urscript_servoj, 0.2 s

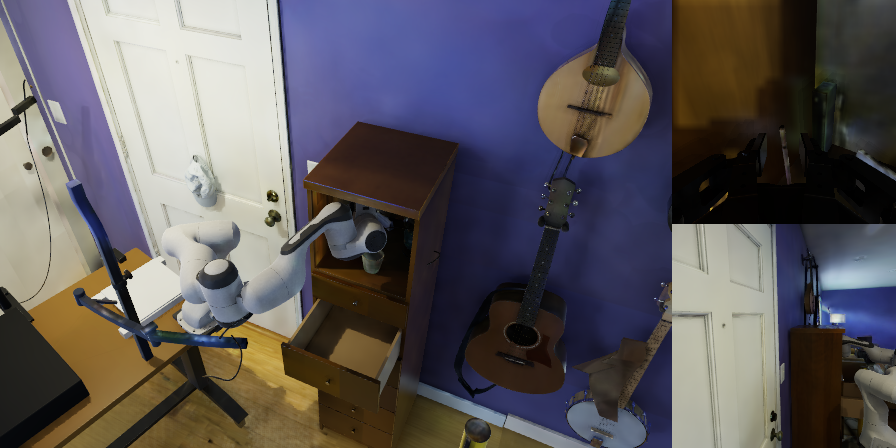R joints 50 -83 -84 -121 -15 119 -117, 293 454 -254, -73 60 -33, 66 75 -8, 30. Camera 1179 -681 856, -50 59 -64, 77 64 -1
servoj([0.8790, -1.4548, -1.4696, -2.1127, -0.2539, 2.0746, -2.0445])
rq_move(164)

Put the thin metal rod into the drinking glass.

servoj([0.8730, -1.4552, -1.4744, -2.1341, -0.2437, 2.1078, -2.0714])
